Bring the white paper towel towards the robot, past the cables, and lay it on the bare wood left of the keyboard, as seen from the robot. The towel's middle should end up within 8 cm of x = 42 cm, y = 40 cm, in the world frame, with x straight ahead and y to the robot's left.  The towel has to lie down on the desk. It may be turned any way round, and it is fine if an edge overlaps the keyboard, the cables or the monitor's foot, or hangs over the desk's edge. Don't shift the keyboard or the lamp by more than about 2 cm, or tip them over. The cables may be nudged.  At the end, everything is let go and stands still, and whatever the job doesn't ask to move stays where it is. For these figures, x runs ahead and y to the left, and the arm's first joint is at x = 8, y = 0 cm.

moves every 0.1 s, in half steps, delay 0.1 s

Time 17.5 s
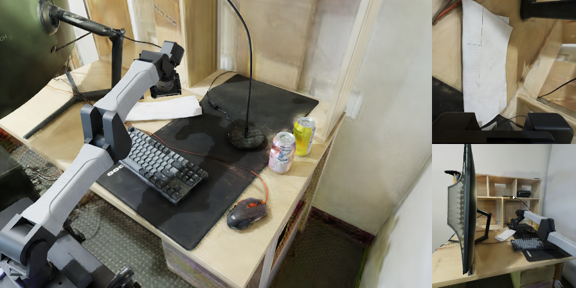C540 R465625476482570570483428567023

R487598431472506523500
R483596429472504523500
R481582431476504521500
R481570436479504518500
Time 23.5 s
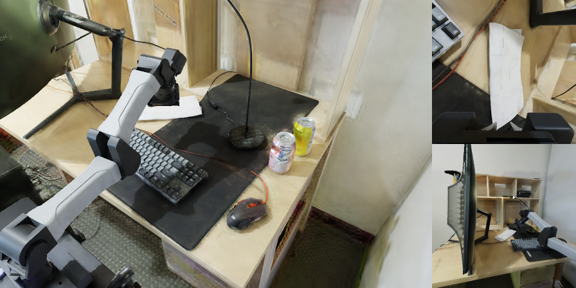C540 R463630462477575562492435575023

R480542452
R481538456
R481526462507504499500
R482516465510504496500
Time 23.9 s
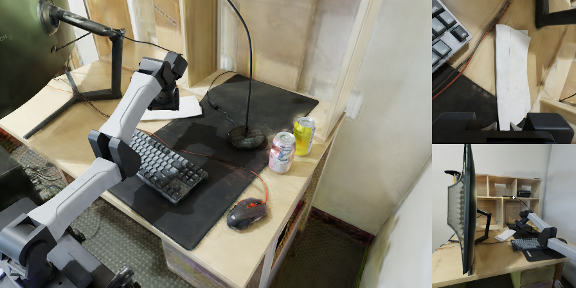C540 R463634460475577559493438578023

R483508466513504496500
R484506468513504496500
R483508466513504496500
R483508466513504496500
R483508466513504496500
R483508466513504496500
R483508466513504496500
R483508466513504496500
R483508466513504496500
R482508468513504496500
R482508468513504496500
R483508466513504496500
R483508466511504497500
R482508465511504497500
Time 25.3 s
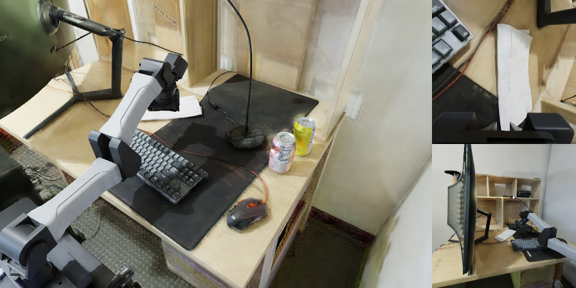C540 R463634460475577559493438578023

R482510465511504497500
R482510465511504497500
R482510465511504497500
R482510465511504497500
R482510465511504497500
R482510465511504497500
R482510465511504497500
R482510465511504497500
R482510465511504497500
R510494521503500500500
R520490540504500499500
R528486556507500499500
R534468568511502497500
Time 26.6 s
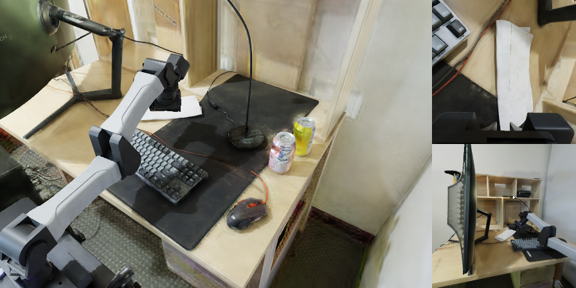C540 R464637462475578557494440580023

R533452566517502494500
R528442559527504490500
R526436554530504487500
R516460532518504493500
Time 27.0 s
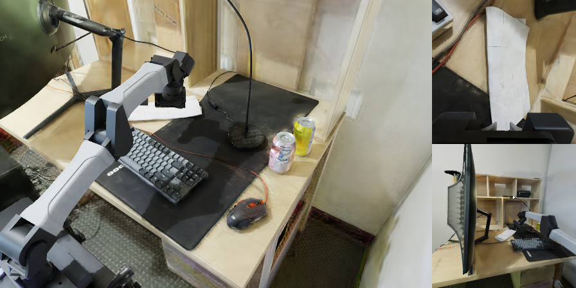C540 R468635469476576560493437577023

R504484510507502499500
R499494501
R497494497
R496496496
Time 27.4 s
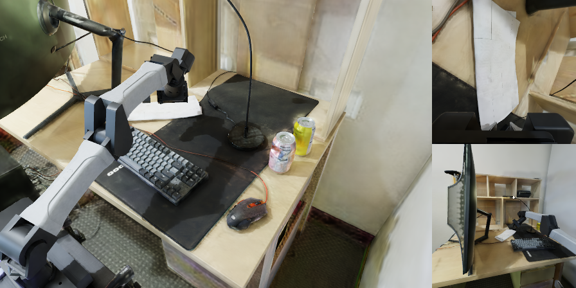C540 R470633473479573565491433573023

R496494496
R497490497
R499490499
R497494497
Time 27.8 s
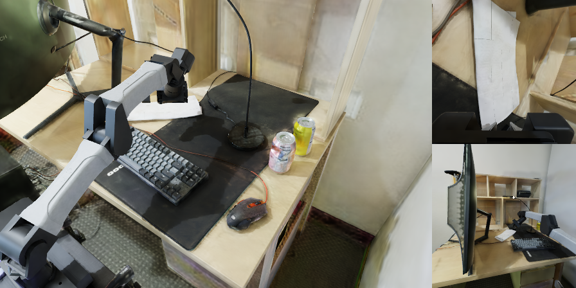C540 R470632472478573565492433574023

hold
R497502497
hold
R497510500
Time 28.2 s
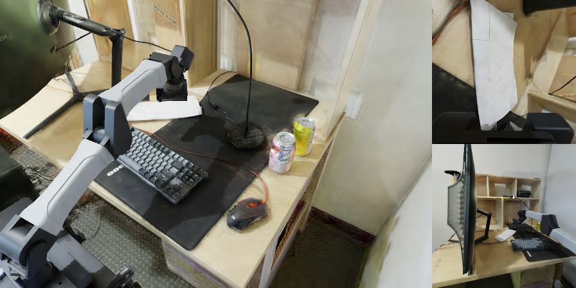C540 R470629472479573566492432573023

R497528497494500503500
R496544496492500506500
R496548496492500506500
R497542497492500506500
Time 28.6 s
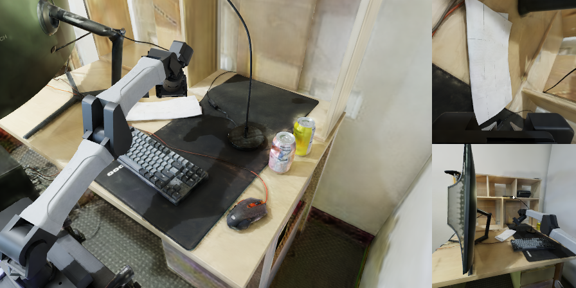C540 R470628472479572566492431572023

R497526497494500503500
hold
R501478507506500497500
R504472507507500496500
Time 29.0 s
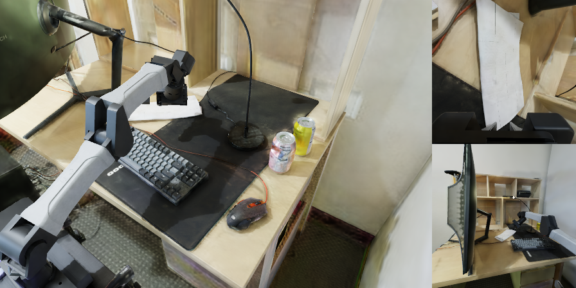C540 R469635471477575562494435576023

R504474507507500496500
R504474507507500496500
R504474507506500497500
R503476506506500497500
R501482504
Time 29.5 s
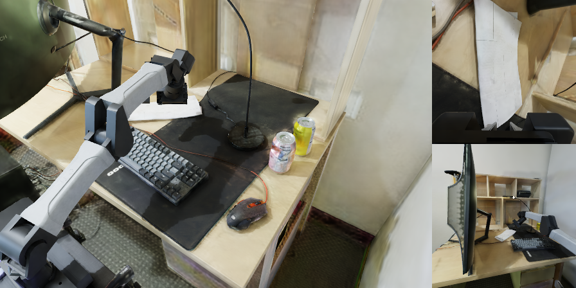C540 R469634472478574564493434575023

R500486500
R499488499
R500492500
R500498500
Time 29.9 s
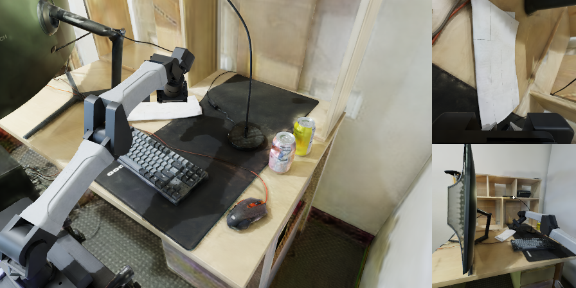C540 R469632472479573565493433574023

hold
R500506497
R500504497
hold
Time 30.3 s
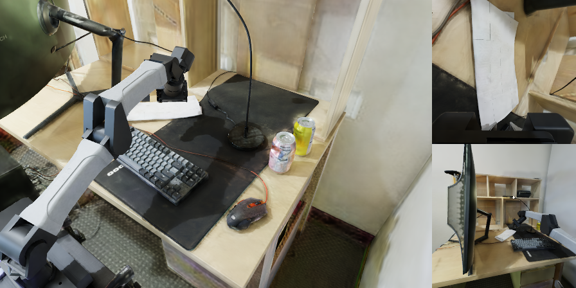C540 R469632472479573565493433574023

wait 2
R500500503
R503498506
R491500494
R482502485501498499500
R480500483
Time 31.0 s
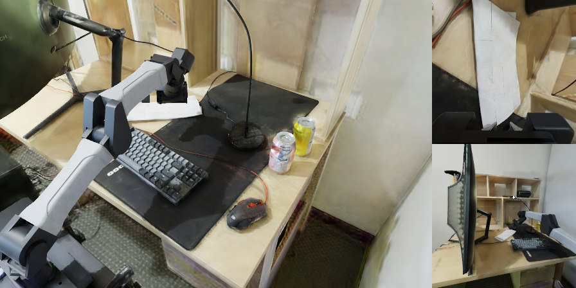C540 R469635470477575562494435576023

R484490487508498494500
R501468524523498489500
R499482521518498490500
R493500510511498494500
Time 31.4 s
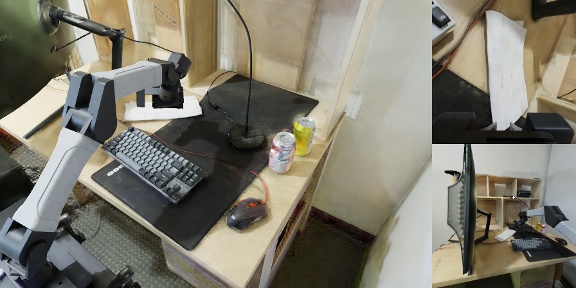C540 R466635466477575563494435575023

R492508506506498497500
R492508506
R493504507
R493504504
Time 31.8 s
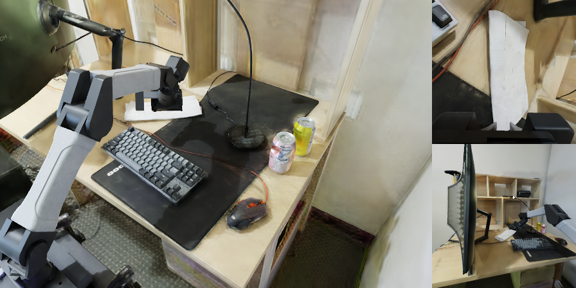C540 R465637465477574563493434575023

R494500506
R496496507
R497494508
R496494507
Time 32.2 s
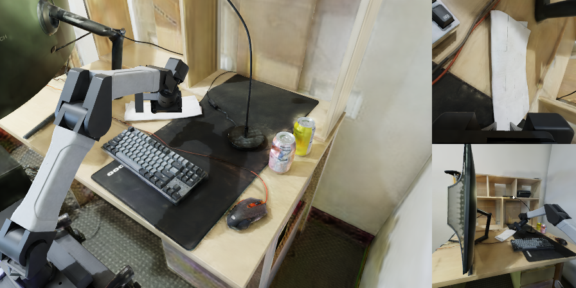C540 R465638465478574564493434574023

R494496506
R496496504
R496498504
hold
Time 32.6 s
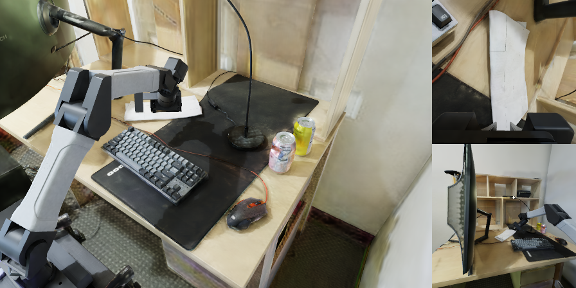C540 R464637466478573564493433574023

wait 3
R500506500
R499512501
R496514501
R496518501
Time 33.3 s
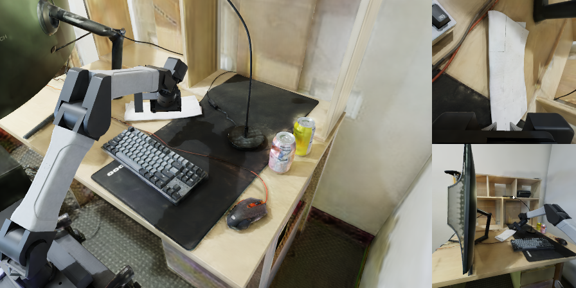C540 R464638466478573565492433574023

R494518503497500500500
R496518504
R497522503
R497526503
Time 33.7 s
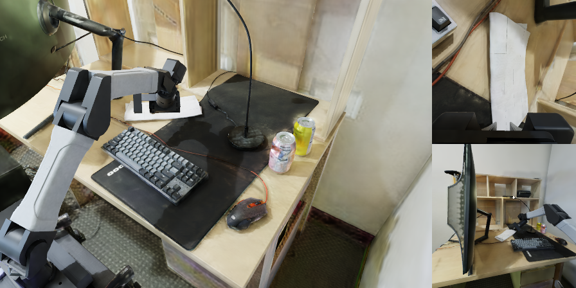C540 R463639467477573564492433573023

R499530501
R497536500494502500500
R497540500493502501500
R497540500493502501500
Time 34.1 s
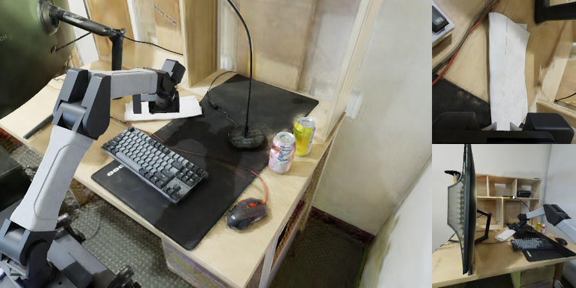C540 R462639467478573565492432573023

R499546499493502501500
R500550500493502501500
R501552499493500501500
R501560496493500501500
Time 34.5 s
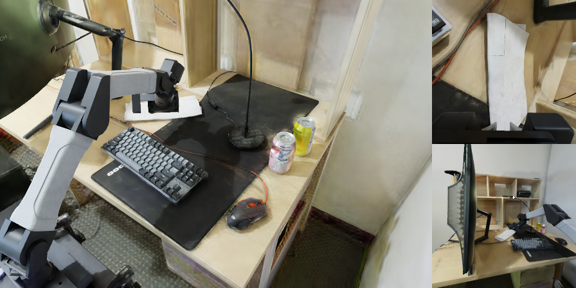C540 R462639468478572565492432573023

R500568494492500500500
R500572494490500501500
R500572494490500501500
R500574494492500503500
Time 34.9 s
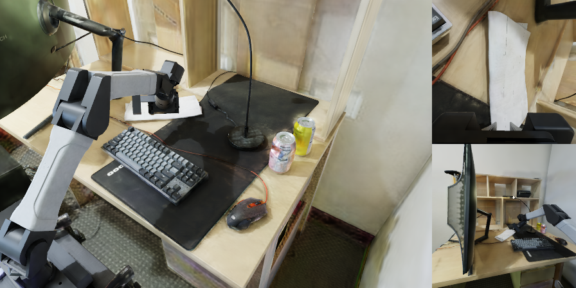C540 R462640468478572566492432573023

R500574494492500503500
R499578493490500501500
R499580493490500501500
R499578493489500503500
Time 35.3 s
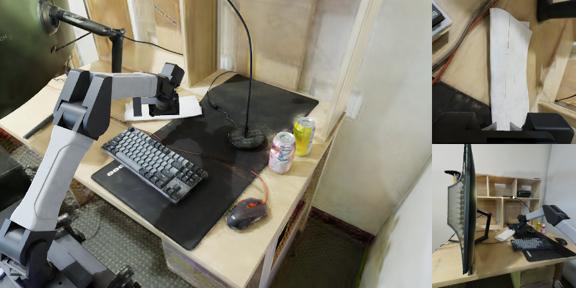C540 R462642468479572566492431572023

R499580493489500503500
R497580492489500503500
R499574493492500503500
R499574493492500503500
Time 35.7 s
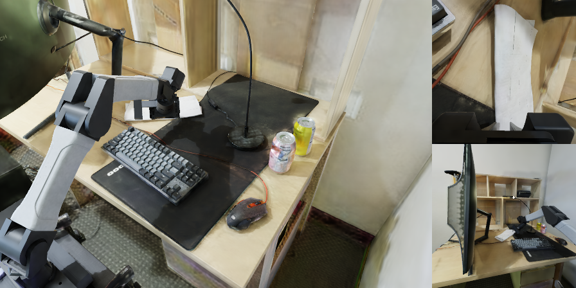C540 R462645468478572565492432573023

R499576493492500503500
R497578492492500503500
R497580489490500501500
R497582489489500503500
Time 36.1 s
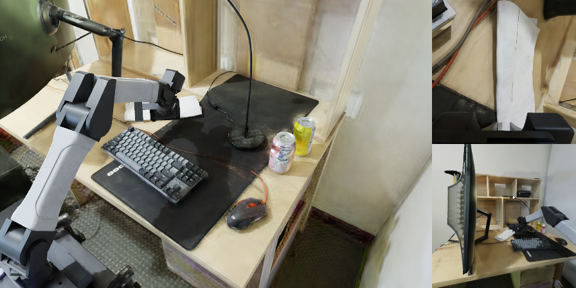C540 R462648468479572566492431572023

R497578492489500503500
R497578492492500503500
R497576492492500503500
R497574492492500503500
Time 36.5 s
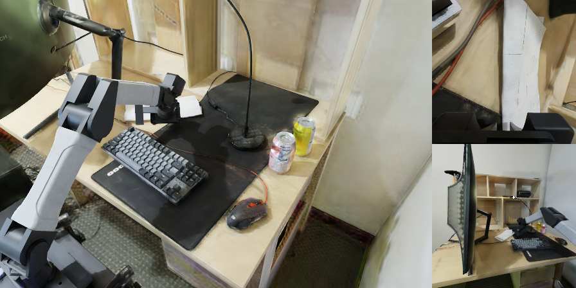C540 R462651468478572566492432573023

R497578489490500501500
R496584487489500503500
R500500500500500500500
R500500500
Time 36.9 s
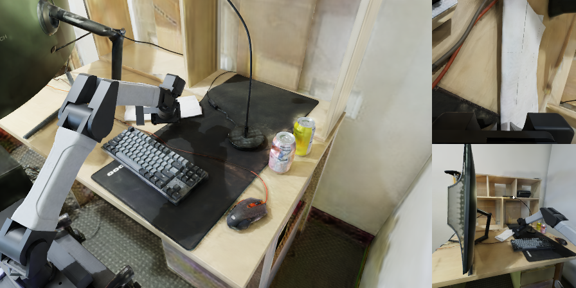C540 R463651469479571567491430571023

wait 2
R499504501492500503500
R496508507484500507500
R496512513486500506500
R492534509486500506500
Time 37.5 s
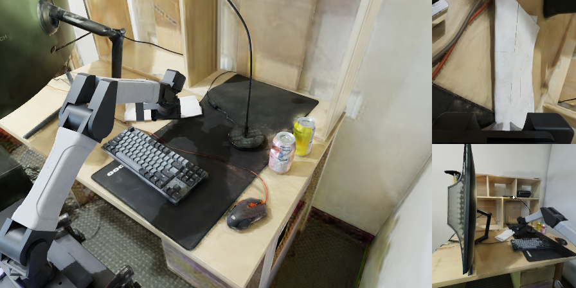C540 R463645471479571568491430571023

R483576492482500507500
R483598486477500509500
R489596486482500507495
R496582490484502504495
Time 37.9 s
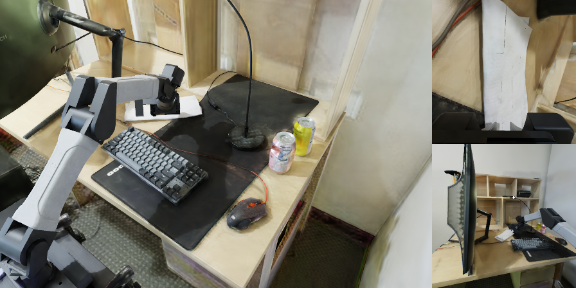C540 R461647473477572566491431572021

R499566493489502503490
R500560492492502503500
R500558492492500503492
R500560492492500503500
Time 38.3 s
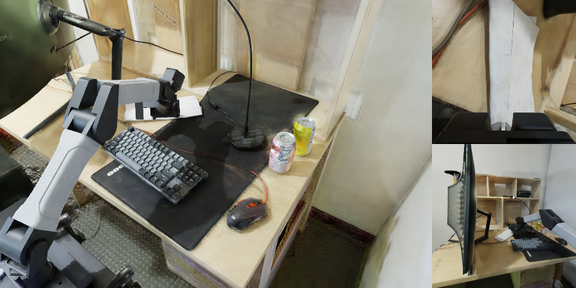C540 R461649473478573565492432573007

R500560492492500503492
R500560492492500503500
R499560490492500503500
R499560490492500503500
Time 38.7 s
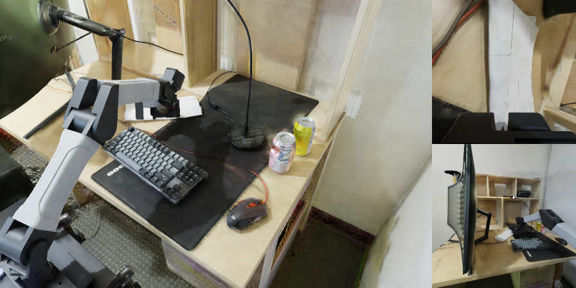C540 R461649473478572565492432573000

R499560490492500503500
R499556490492500503500
R499542490492500503500
R497542489492500503500
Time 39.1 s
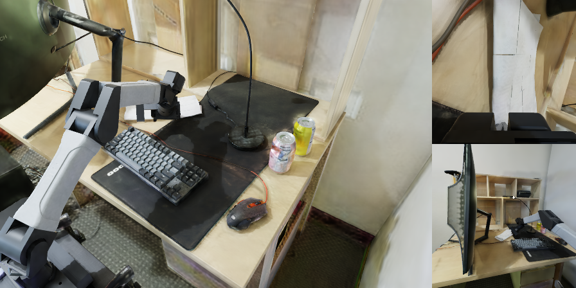C540 R461651474478572565492432573000

R497540489492500503500
R500500500500500500500
hold
hold
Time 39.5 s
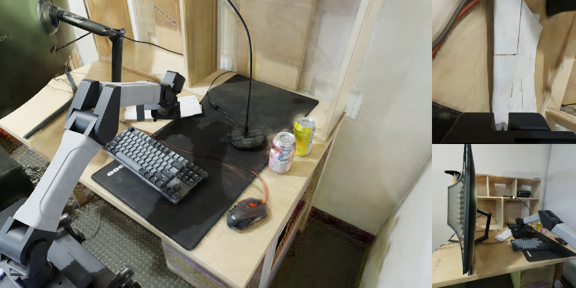C540 R462651474478572566492431572000

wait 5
R500482500
R500462500
R500440500
R501420501
R503418497499500499514
R504424493496500499507
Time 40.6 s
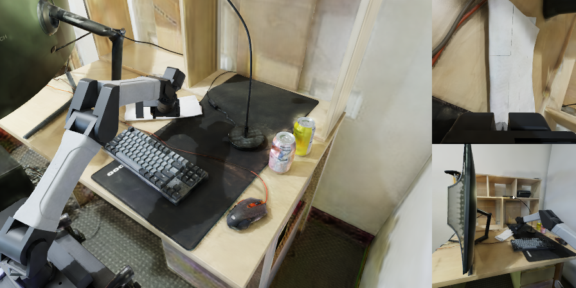C540 R461648473477574564493433574000

R504446479493500499516
R506464472492500497505
R503480466492500497510
R503472469494500497500
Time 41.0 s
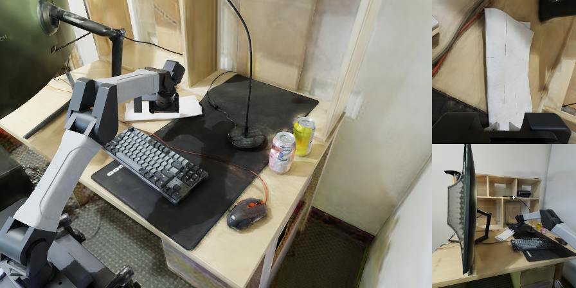C540 R460647470476577558494439579017

R507454482
R514432497510500493508
R518424504516500490508
R517432503516500490500
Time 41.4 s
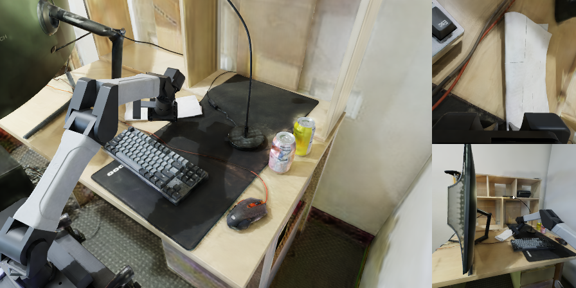C540 R459651466474580554495443582021

R517440503514500491500
R518442507514500491500
R518442507514500491500
R518442507513500493500
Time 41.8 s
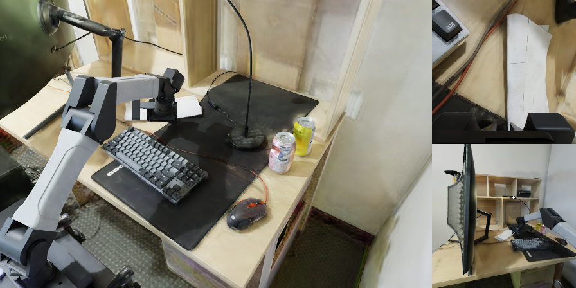C540 R459651465474580555494442581024

R518442507513500493500
R518442507511500494500
R518442507511500494500
R518442507511500494500
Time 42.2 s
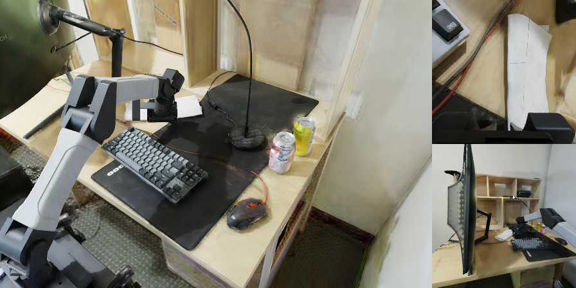C540 R459651465475580555494442581024

R514442508511500494500
R506448511511500494500
R499462510507498496500
R496486507
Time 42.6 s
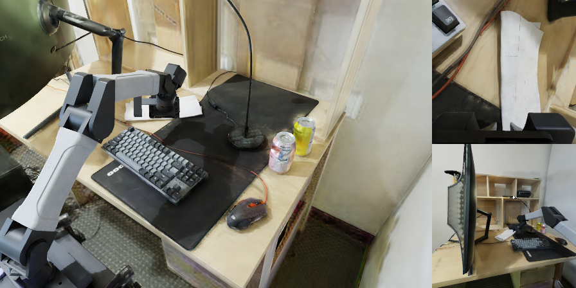C540 R462643466477577559492438578024

R496508504
R497514503
R499514501
R499514501
R500514500
R500514500
R500512500
R500512500
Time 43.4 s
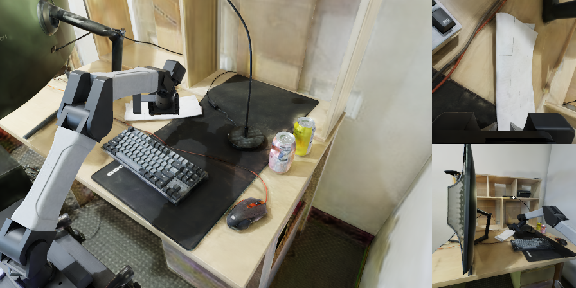C540 R462642466478577560492438578024

R500512500
R499510499
R499504499
hold
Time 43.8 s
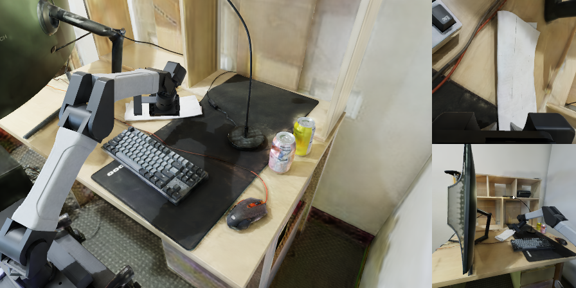C540 R462644466477577559492438578024

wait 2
R500512497
R501524496500502500500
R500534497
R500538497
R501526499
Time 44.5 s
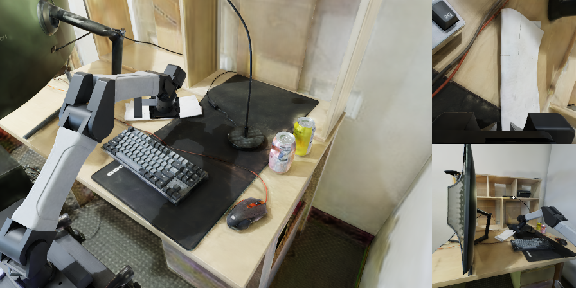C540 R462647465477578559492439579024

R501524501
R500528500
R500526500
R500530497
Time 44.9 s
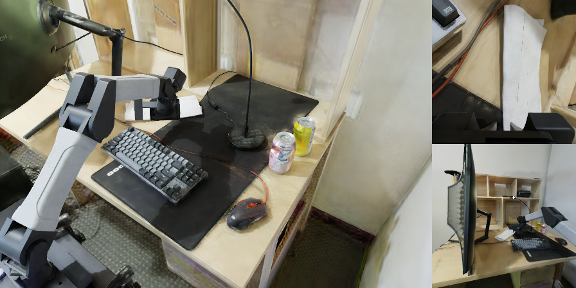C540 R463648466478577560492438578024

R500534497
R499536496
R499536496
R499530496
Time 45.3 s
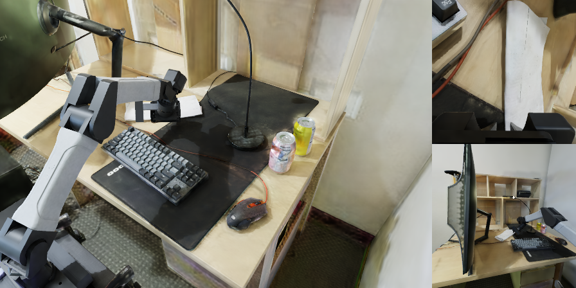C540 R463650466478577560492437578024

R499524496
R499522496
R497522494
R497522494
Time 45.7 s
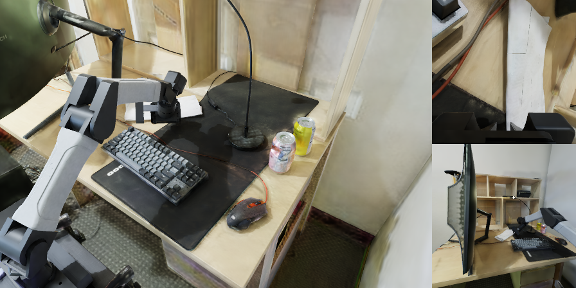C540 R463651466478577560492437577024

R497522494
R499522493
R499520493
R497514497
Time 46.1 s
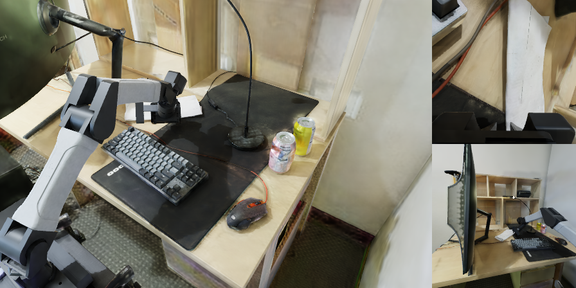C540 R463651467478577560492437577024

R497506503
R494506509
R494506514
R493506510
R493506510
R490508510496502504500
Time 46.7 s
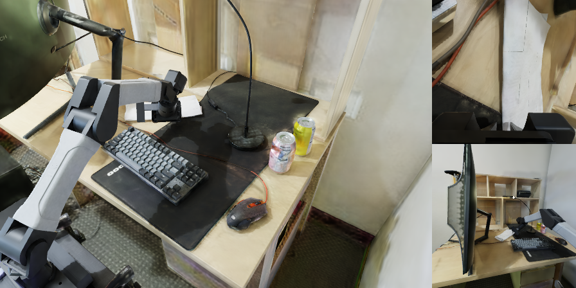C540 R463651469479577561491437577023

R492508509496502504500
R492508503496502504500
R492508497494500503500
R492508497494500503500
